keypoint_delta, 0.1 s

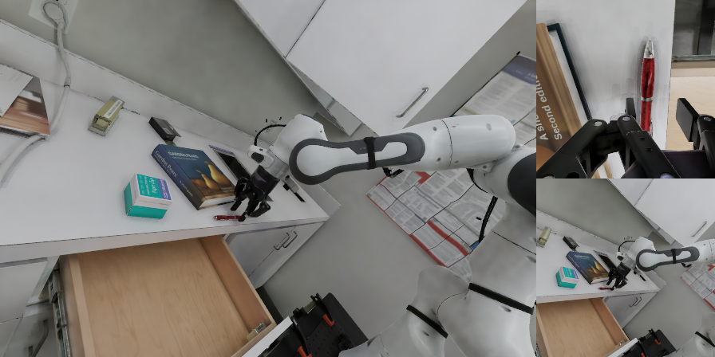R 131 323 576, 1 100 -1, 71 -2 -71, 43. Camera 356, 22 29 93, 80 -60 0

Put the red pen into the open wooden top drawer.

R496511500496499503496502503
